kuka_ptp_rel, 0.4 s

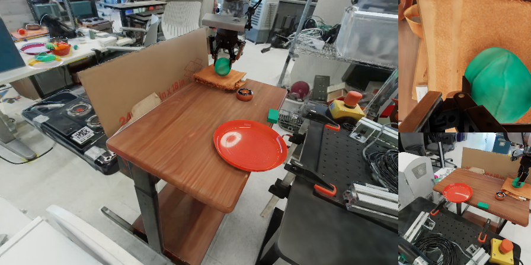R joints -3 50 -13 -81 12 130 59, 705 -168 68, 0 1 -100, 98 19 0, 55. Camera 381 510 347, 39 -66 -64, -83 -56 6

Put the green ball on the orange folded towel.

PTP_REL {A1 0.02, A2 -0.04, A3 0.01, A4 -0.20, A5 0.03, A6 0.15, A7 -0.07}
GRIP(15.3)
